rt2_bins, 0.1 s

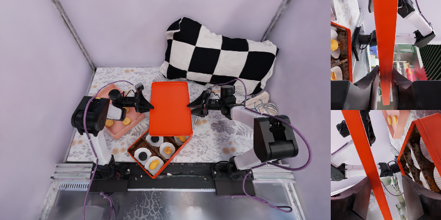R 294 -103 166, 27 92 -30, -21 -25 -95, 49. L 291 96 180, 0 -100 0, 2 0 100, 16. Camera -122 12 857, 51 2 -86, 1 -100 -2

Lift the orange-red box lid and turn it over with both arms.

0 129 129 127 137 123 140 118 128 128 128 128 128 128 255
